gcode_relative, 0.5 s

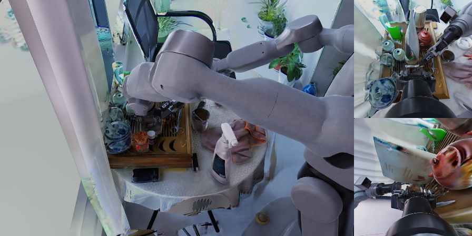R 582 176 111, 11 96 -25, 14 -26 -96, 49. L 586 214 100, 23 -29 -93, -78 -63 0, 45. Camera -17 713 974, 46 -49 -74, -73 -69 0

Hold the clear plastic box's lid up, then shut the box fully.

T1 G91 G1 X0.0 Y0.0 Z0.0 A0.0 B0.0 C0.0 S44.3
T2 G91 G1 X0.6 Y-0.3 Z-8.5 A-0.3 B-0.2 C0.0 S57.5
